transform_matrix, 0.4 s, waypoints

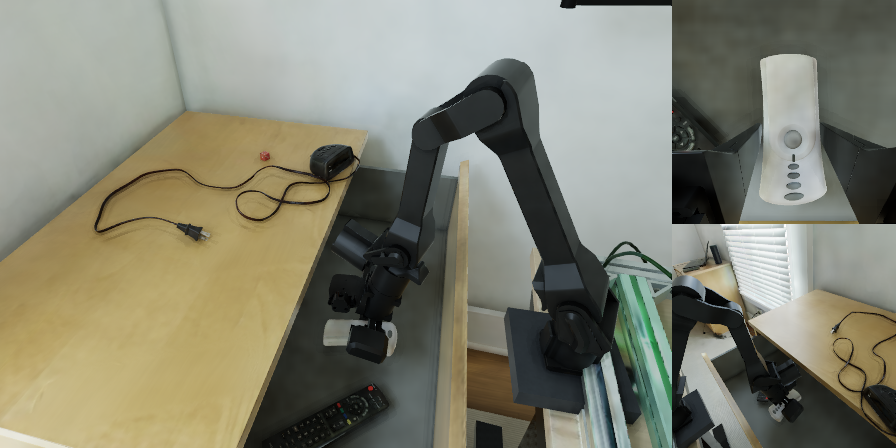R 290 -92 -177, 27 1 -96, 1 -100 -1, 51. Camera 232 409 472, 16 -77 -62, -98 -20 0
matrix: 0.962 0.014 0.273 0.290 0.011 -1.000 0.009 -0.092 0.273 -0.006 -0.962 -0.177; gripper: 0.051

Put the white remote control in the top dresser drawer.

matrix: 0.963 0.011 0.270 0.295 0.011 -1.000 0.004 -0.091 0.270 -0.001 -0.963 -0.207; gripper: 0.010
